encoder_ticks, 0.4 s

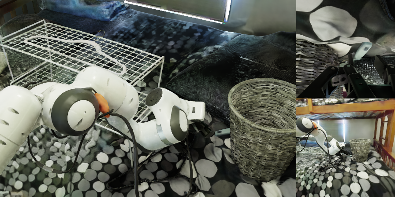R joints 35 61 -22 -79 -33 182 58, 803 310 67, 69 7 -72, -10 99 0, 41. Camera 263 -499 968, 27 74 -62, 94 -34 0
2443,2745,1798,1148,1674,4118,2708,41

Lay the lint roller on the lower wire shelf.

2446,2909,1726,1324,1733,4194,2765,42
